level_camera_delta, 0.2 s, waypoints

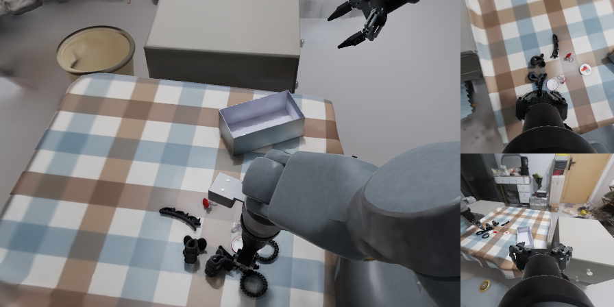R 236 646 875, -81 58 -8, -10 0 100, 101. L 27 827 390, -13 99 5, 39 1 92, 18. Camera 851, 0 78 63, 100 0 0

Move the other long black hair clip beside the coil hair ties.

L502501502500501499482
